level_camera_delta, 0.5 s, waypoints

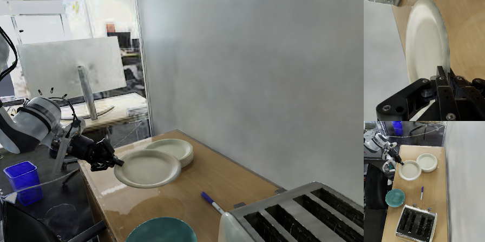R -239 408 680, 88 47 -10, -47 88 3, 7. Camera 525, -2 36 93, 100 6 0

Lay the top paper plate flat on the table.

R494543473502498502493
